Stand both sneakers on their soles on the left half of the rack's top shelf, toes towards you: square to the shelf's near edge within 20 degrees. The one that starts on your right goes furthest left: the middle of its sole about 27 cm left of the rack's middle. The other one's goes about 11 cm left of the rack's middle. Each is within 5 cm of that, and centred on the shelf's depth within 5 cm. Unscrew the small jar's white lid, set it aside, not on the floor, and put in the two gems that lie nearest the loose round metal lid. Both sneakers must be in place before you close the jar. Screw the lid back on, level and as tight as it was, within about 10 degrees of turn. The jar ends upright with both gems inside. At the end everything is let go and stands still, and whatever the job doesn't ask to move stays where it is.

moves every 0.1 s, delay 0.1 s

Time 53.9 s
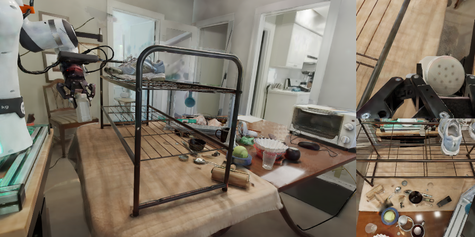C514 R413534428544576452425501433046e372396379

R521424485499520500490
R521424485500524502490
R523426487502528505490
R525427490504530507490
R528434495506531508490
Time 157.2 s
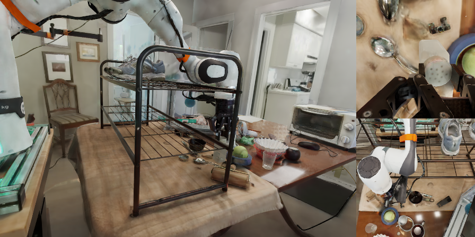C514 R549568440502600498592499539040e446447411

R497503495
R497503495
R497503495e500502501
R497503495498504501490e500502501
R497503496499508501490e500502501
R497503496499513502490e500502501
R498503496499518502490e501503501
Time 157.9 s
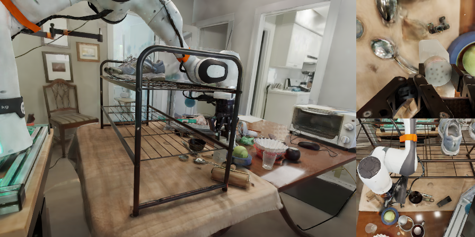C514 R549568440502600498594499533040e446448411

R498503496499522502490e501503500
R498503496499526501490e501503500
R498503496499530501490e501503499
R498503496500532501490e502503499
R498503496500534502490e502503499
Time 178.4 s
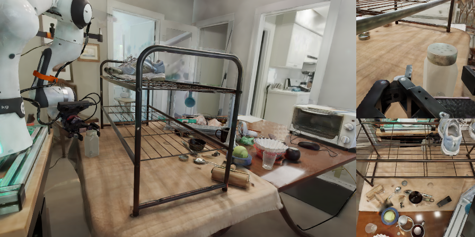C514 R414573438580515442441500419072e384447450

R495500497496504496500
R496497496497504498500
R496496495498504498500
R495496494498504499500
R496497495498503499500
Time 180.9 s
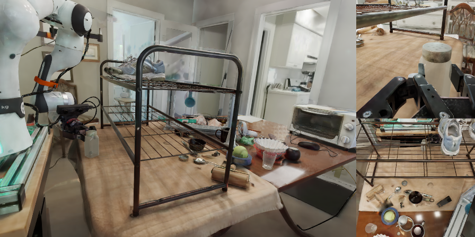C514 R414573435578510438438499422041e383452452

R501500502
R502500502
R501500502
R502500502
hold
hold
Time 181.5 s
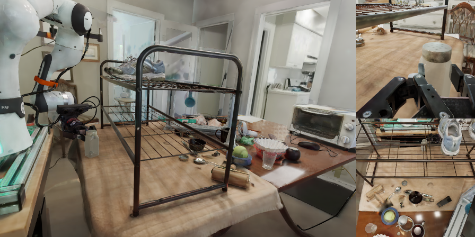C514 R414572436578511438438499422041e383452451

hold
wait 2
R505497503500499500490
R510494506500498500490
R517492511500496500490
R522491515500495500490
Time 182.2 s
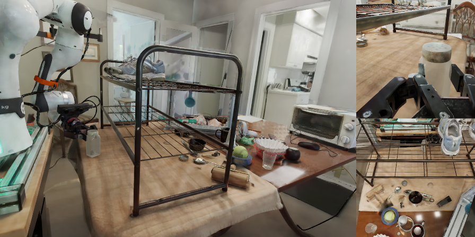C514 R416572438580511441440501420041e384451451

R527492520499493501490
R529494523498492501490
R530497527497490501490
R529498529497489501490
R528499531496488500490
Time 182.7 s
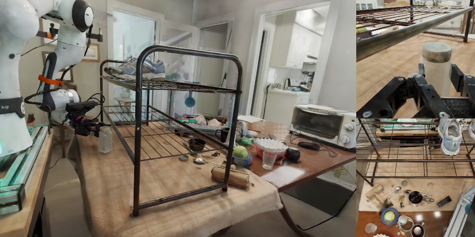C514 R426570446586511450450503414041e385449450

R526500533496488500490
R524500534496488500490
R521501534496488499490
R519501533496488499490
R517501531496489499490
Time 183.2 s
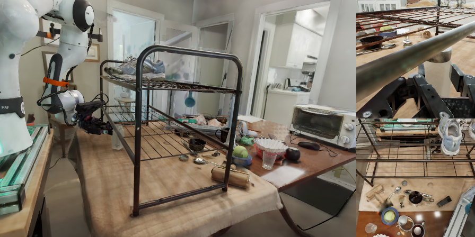C514 R436570457593510464463503407041e386449450

R515501529496489499490
R513502528496489498490
R512502527496490498490
R512502525496490498490
R511503524496490498490
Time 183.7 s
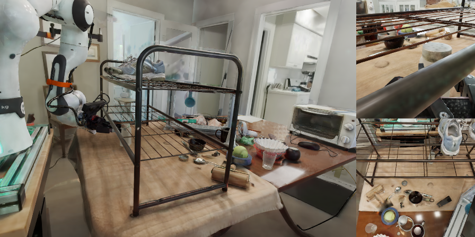C514 R441570465597509476476503403041e385449450

R511503523496490498490
R510503522496489498490
R509503521496489498490
R508503519496489498490
R508502519496490498490
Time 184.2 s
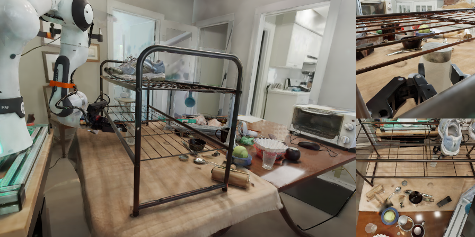C514 R445571473599508489489503401041e385450451

R507502518496490498490
R507502518497490498490
R507501517497489498490
R506501516497489498490
R506500515498489498490
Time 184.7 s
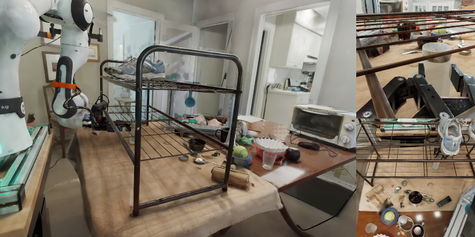C514 R448571478600508501501501400041e384450451

R505500515498489499490
R504499515499490499490
R504498514500490499490
R504497513500490498490
R504496512500489498490
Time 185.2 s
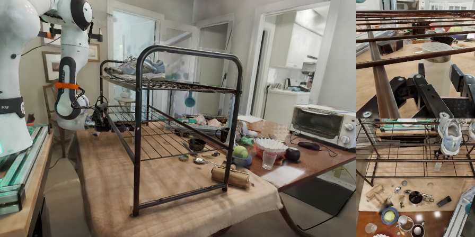C514 R450572482599508512512500401041e384450451

R504496511500489498490
R504496510500489499490
R504496509500490499490
R504496508500490499490
R505496507500490499490
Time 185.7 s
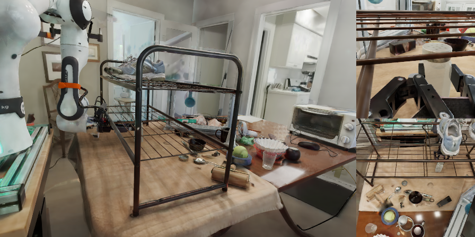C514 R451572484597508524524499403041e383449450

R505496506501490499490
R505497503501490499490
R506497500500490499490
R507496496500490499490
R508496493500490499490
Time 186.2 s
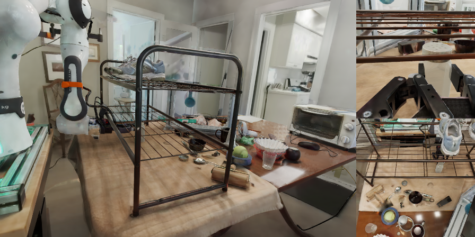C514 R453572484593508535535500406041e383448450

R509496490500492499490
R508496488500493499490
R507496489500494499490
R506496490501495499490
R504496495501496499490
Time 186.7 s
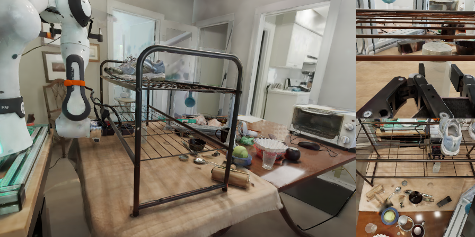C514 R456572478590508542542500409040e383448450

R502496500501497498490
R501496504500498498490
R500496505
R501496506
R501496506
R501497506
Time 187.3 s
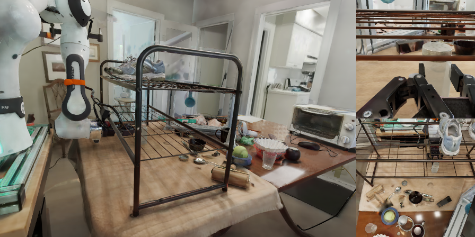C514 R457572477590508543543500410040e383448450

R500498504
R500499503
hold
hold
R502501500
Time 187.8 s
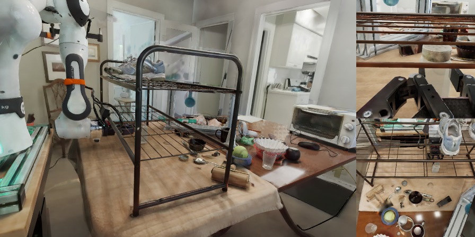C514 R457571478589507544544499410040e382448450

R501501500
R501502500
R501502501
R501502500
R501502500
R501502499
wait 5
R500501500500500501490
R500502500500500502490
R500504500499500503490
R500505500499500504490
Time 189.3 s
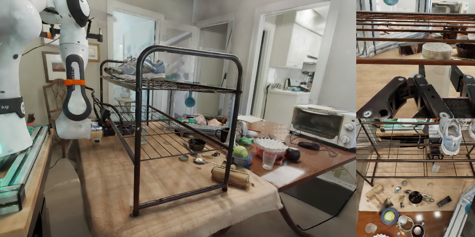C514 R457572478589508544544499410040e382448450

R500504500499500503490
hold
hold
hold
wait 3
R499502499
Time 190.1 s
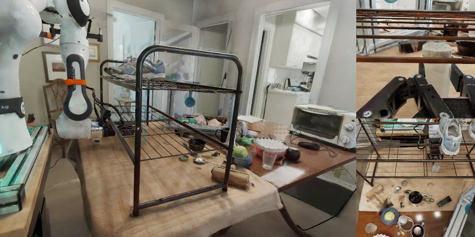C514 R457572478589509544544499410040e382448450

R499502499
R498502499
R498502499
R498502499
R498502499
R498502499499500501527
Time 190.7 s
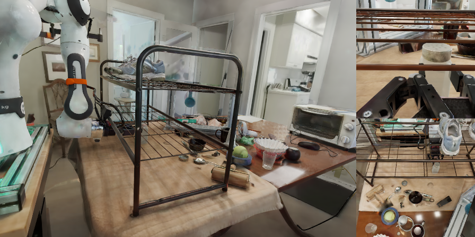C514 R457572478589510544544500410040e383447450

R498502499499500501527
R498502499499500501527
R500498500500500499520
R501495501501500498511
R501494501
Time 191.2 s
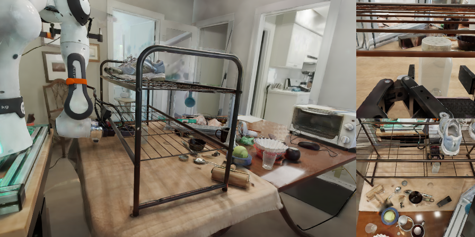C514 R456574478589513544544500410067e383447450

R501494501
R501494501
R501494501
R501496500
R500497500
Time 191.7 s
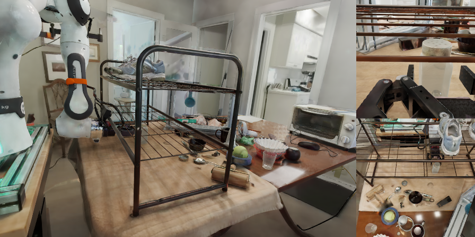C514 R457573478589511544545500411067e383447450

hold
hold
R497502497499501501500
R493504496498502503500
R490506495497503505500
R489507494497504507500
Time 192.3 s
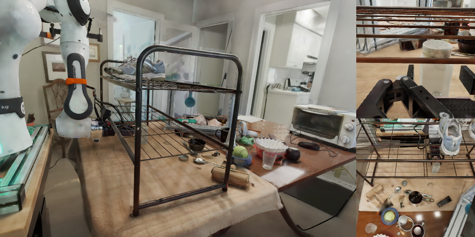C514 R456573478589512545545500411067e383446449

R489508494496505508500
R489508494495505508500
R490507494496507507500
R491507494496509506500
R491507495496510505500
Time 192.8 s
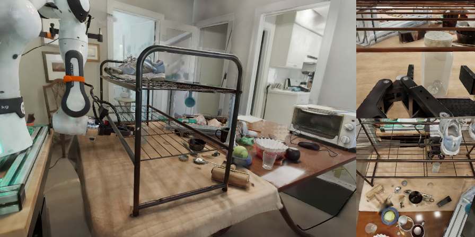C514 R452575477590519540541501409067e383444448

R491507497496510505500
R491508499497510505500
R492508500497510505500
R491509499497510506500
R489509498497511506500
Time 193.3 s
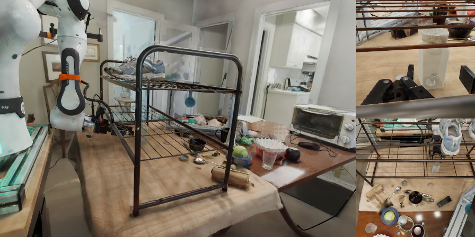C514 R449575476593522531531501405067e383441447

R487508497497511507500
R485508496497511507500
R484508495497511507500
R484508494497511507500
R480509490498513508500
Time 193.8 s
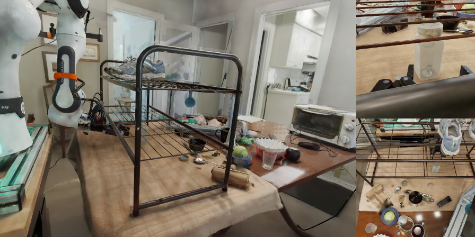C514 R444576474594527519520501402067e383439446

R477509487498514509500
R473509485498516510500
R472509484498516511500
R471509483499516511500
R471509483499517511500
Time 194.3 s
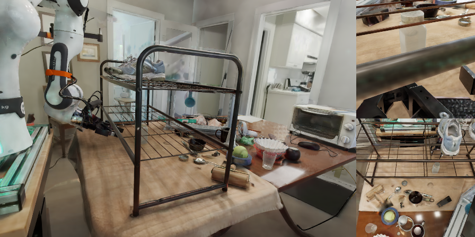C514 R434577467593536500499501400067e383436444

R466506482499516512500
R461503483500515514500
R456498483501514516500
R452494481501514517500
R458492482501512515500
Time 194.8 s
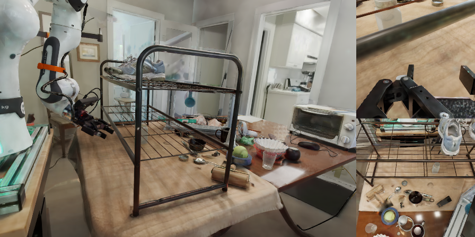C514 R421577462586548485482501402067e384432442

R465492485501510513500
R478496490501506509500
R487500493500504507500
R492503495500502505500
R493505496499502505500
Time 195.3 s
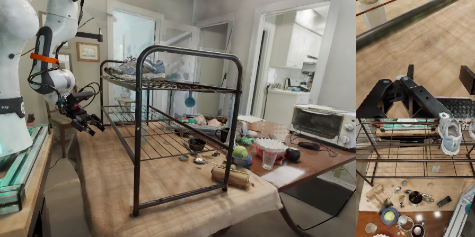C514 R415574459581555480475501403067e384426437

R493505498499501504500
R493505499499501504500
R494503500500501503500
R496502500
R498501500
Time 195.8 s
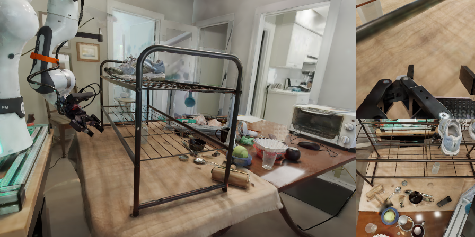C514 R413575458579558479474500403067e384425437

hold
hold
hold
hold
hold
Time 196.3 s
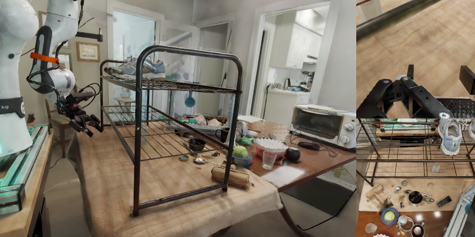C514 R413575458579558479474500403067e384425437

hold
hold
hold
hold
hold
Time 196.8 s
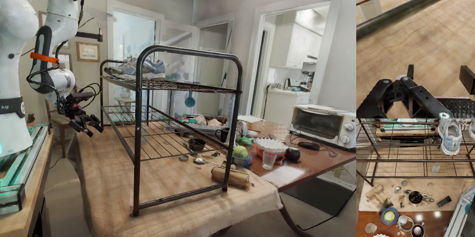C514 R413575458579558479474500403067e384425437

hold
hold
hold
hold
hold
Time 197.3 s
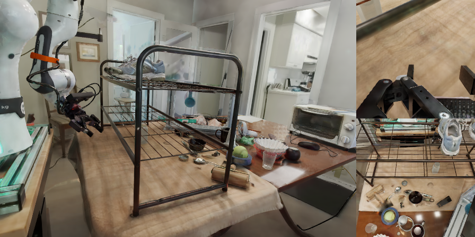C514 R413575458579558479474500403067e384425437

done
